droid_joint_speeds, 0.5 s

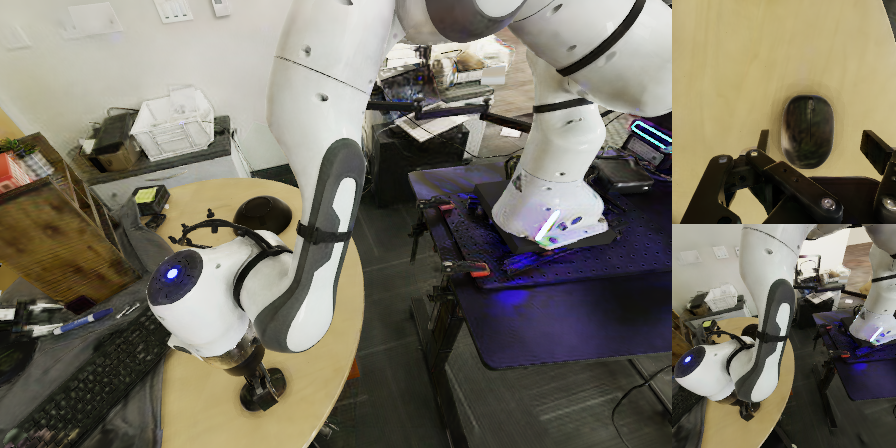R joints 9 54 14 -95 -20 145 6, 609 243 58, -3 -1 -100, -44 90 0, 88. Camera 428 460 661, 1 -71 -70, -99 8 -10

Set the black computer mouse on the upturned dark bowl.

[0.02, 0.10, -0.02, 0.06, 0.00, 0.05, -0.02, 0.00]
